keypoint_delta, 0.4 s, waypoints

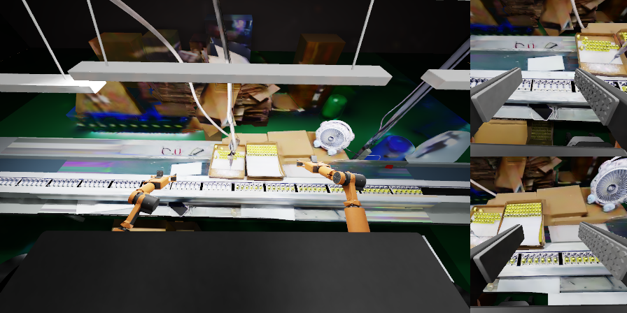R 412 760 556, 2 67 74, 100 -1 -2, 73. L -383 809 490, 1 69 73, 100 0 -1, 72. Base. Camera 1229, 0 79 61, 100 -1 0

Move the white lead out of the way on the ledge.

R500500500500501500500500499 L500500500 B519503499
